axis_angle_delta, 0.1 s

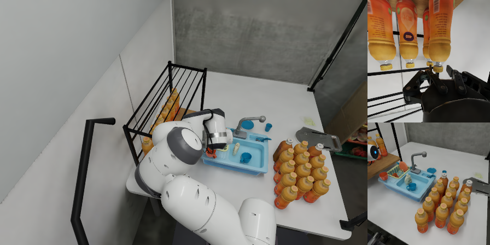R 423 364 305, -16 98 -15, -99 -16 0, 52. Camera -149 173 1152, 65 9 -76, 13 -99 0

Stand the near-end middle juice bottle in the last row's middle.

position: 0.1 0.8 0.0; rotation: -0.25 0.37 -0.90 1.4; gripper: 5.2
